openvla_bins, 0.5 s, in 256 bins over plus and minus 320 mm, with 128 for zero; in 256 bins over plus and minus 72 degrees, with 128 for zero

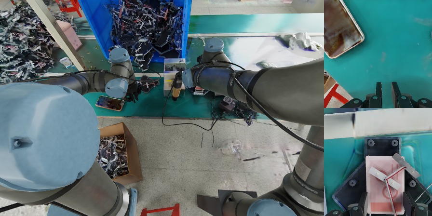R 238 -139 892, 4 42 91, 99 7 -8, 54. L -155 -48 820, 4 50 87, 68 -65 34, 17. Camera 738, -4 -50 -87

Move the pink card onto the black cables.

136 124 130 128 122 117 128 128 128 128 128 128 128 52
